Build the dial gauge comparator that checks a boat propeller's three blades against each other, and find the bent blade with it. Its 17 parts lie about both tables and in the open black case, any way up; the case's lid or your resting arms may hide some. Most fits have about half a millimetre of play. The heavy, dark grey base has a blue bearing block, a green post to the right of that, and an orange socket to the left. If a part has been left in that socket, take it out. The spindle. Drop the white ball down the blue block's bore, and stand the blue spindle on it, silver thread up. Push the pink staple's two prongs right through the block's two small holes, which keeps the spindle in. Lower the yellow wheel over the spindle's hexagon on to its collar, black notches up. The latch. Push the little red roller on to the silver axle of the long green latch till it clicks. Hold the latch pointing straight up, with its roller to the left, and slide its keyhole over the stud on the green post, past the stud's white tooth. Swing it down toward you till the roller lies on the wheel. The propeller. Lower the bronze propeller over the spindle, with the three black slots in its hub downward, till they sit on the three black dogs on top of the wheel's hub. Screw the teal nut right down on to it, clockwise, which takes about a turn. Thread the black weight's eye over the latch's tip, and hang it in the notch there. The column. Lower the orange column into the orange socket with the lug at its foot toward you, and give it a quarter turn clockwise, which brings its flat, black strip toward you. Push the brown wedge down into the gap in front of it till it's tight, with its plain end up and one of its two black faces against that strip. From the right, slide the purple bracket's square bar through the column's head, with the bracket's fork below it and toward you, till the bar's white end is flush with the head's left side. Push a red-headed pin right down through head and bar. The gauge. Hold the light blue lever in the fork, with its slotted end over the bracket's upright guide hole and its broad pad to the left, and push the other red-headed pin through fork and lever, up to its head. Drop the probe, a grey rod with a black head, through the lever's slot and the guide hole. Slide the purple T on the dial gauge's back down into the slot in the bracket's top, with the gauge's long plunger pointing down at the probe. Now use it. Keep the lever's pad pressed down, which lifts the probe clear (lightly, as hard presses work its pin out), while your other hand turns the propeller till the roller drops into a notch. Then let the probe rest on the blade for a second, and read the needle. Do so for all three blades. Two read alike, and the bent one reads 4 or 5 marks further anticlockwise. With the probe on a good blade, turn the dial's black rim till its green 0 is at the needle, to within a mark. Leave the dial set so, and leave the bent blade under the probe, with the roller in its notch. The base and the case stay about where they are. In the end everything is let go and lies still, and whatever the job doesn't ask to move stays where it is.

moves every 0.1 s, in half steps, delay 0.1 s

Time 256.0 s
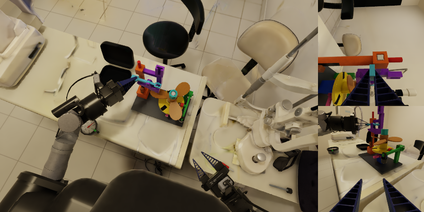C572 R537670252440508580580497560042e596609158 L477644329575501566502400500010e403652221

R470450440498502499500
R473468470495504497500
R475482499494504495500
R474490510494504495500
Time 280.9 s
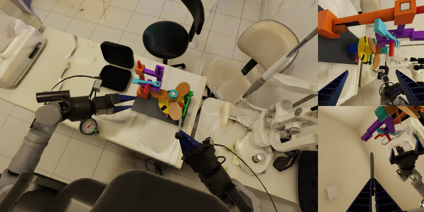C572 R514634274444472578434572478008e595626177 L474654306590532530533406500103e385640228

R439486543459484516493
R442484544460484514493
R444484543460484512493
R446484545460484512493
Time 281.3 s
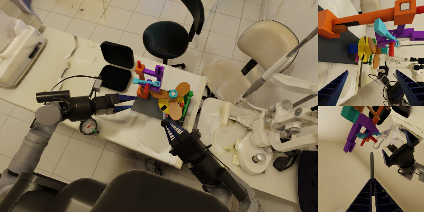C572 R501634283437491577431552450008e592632182 L474654306590532530533406500103e385640228

R454478551458486512493e398598515
R465476558455490511493
R487462577456496505493e419558601
R501448589458498498493
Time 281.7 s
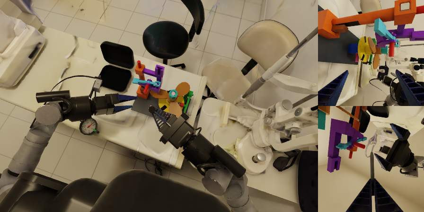C572 R492631293429511570434526429008e577646191 L474654306590532530533406500103e385640228

R517438595460500493493
R525434599461502488493
R525444586468502489493
R521454571474502491493
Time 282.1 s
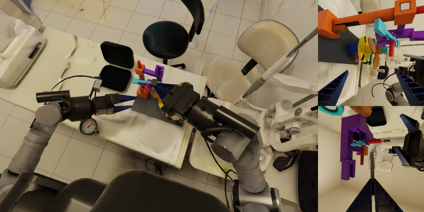C572 R495621311431536562435506424008e575640221 L474654306590532530533406500103e385640228

R515482546482502495493
R508496527491502498493
R503520512e490506503
R499526504
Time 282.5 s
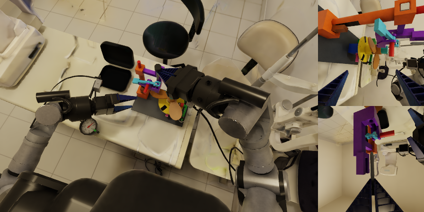C572 R497618319433545559434500425008e575631233 L474654306590532530533406500103e385640228

R501532502
R501530502
R498518501
R498506501
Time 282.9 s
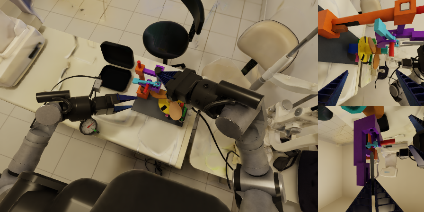C572 R497624320433545558434500425008e574634231 L474654306590532530533406500103e385640228

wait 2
R500500500
R501500498498500499493
R499512498
R500520500
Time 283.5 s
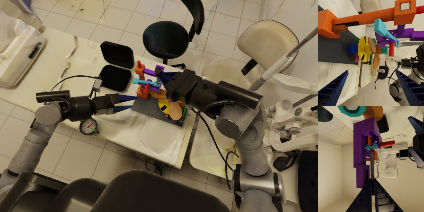C572 R497624319433546558434499425008e574634231 L474654306590532530533406500103e385640228

R500530500
R500530500
R500530500
R500530500
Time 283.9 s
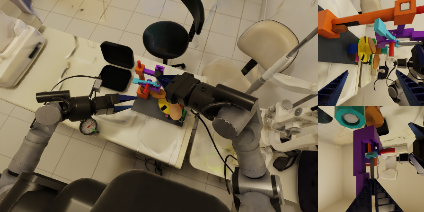C572 R497629319433546558434499425008e573636229 L474654306590532530533406500103e385640228

R500518500
R500506500
hold
hold
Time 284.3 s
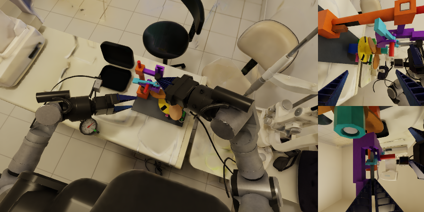C572 R497633319433546558434499425008e573638227 L474654306590532530533406500103e385640228

R500502500
R500504500
R500508500
R500508500
R500508500
R500506500
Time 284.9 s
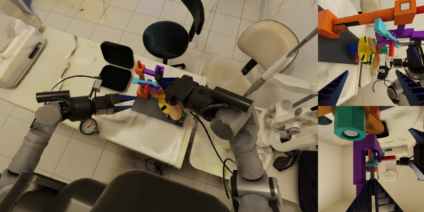C572 R497633319433546558434499425008e573638227 L474654306590532530533406500103e385640228

R500508500
R500508500
R500508500
R500508500
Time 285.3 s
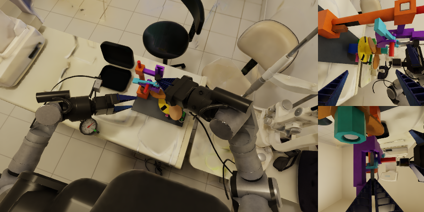C572 R497635319433546558434499425008e572639226 L474654306590532530533406500103e385640228

R500508500
R500506500
R500506500
R500508500
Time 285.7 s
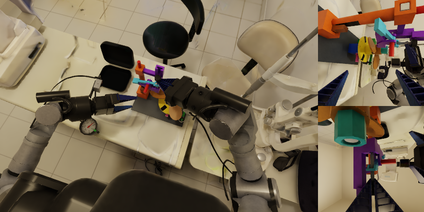C572 R497636320433546558434499425008e572639226 L474654306590532530533406500103e385640228

R499510498
R499508498
R500508500
R500504500
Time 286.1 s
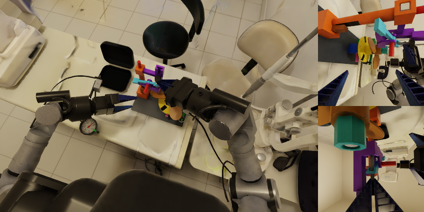C572 R497637319433546558434499425008e572639225 L474654306590532530533406500103e385640228

R500506500
R499508498
R499508498
R500508500
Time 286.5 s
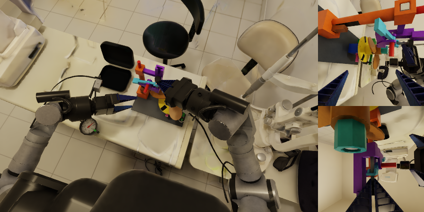C572 R497638319433546558434499425008e572640225 L474654306590532530533406500103e385640228

R500508500
R500508500
R499506498
R499508498
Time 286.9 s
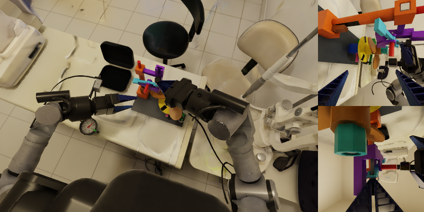C572 R497639320433546558434499425008e572640224 L474654306590532530533406500103e385640228

R500508500
R500508500
R500508500
R499506498
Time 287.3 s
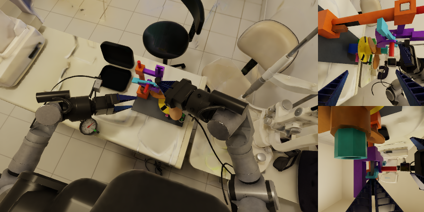C572 R497640320433546558434499425008e572641224 L474654306590532530533406500103e385640228

R499504498
hold
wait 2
R499502498500500500514 L474512495490508515500
R500502500500500500513 L449524490480516531500
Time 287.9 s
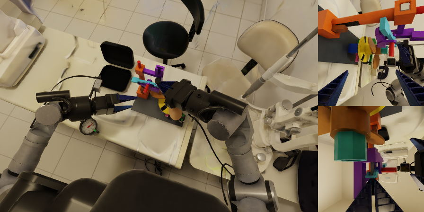C572 R497641319433546558434499425009e572641223 L473655305590534528535406501103e384638229

R524486481500500500510 L435526492477518536500
R548470459 L435526490477518536500
R562486461498494492500 L435528492475518536500
R559510468494490487500 L437528491475518534500
